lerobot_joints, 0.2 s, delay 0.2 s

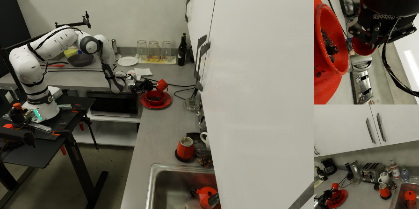R joints 49 69 2 -89 -127 92 86, 614 433 161, 99 -7 15, -17 -24 96, 9. Camera 807 -783 891, -12 79 -60, 99 15 0
{"j1.pos": 49.3, "j2.pos": 69.3, "j3.pos": 2.5, "j4.pos": -89.4, "j5.pos": -127.4, "j6.pos": 92.1, "j7.pos": 86.4, "grip.pos": 11}

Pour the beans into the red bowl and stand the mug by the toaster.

{"j1.pos": 46.6, "j2.pos": 63.5, "j3.pos": 3.5, "j4.pos": -87.4, "j5.pos": -113.5, "j6.pos": 103.8, "j7.pos": 49.8, "grip.pos": 0}
